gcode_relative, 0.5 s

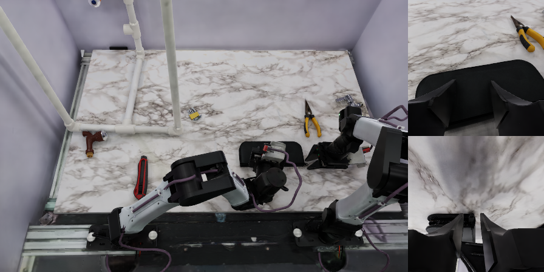R 230 -302 20, 1 14 -99, -100 0 -1, 28. L 270 -151 43, 97 -23 -10, -23 -97 3, 54. Camera -193 82 942, 50 -2 -86, -2 -100 1

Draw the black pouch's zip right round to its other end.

T1 G91 G1 X-0.4 Y-0.2 Z0.0 A-0.2 B0.1 C-0.3 S28.0
T2 G91 G1 X0.0 Y-0.4 Z0.0 A-0.1 B0.0 C0.0 S55.3
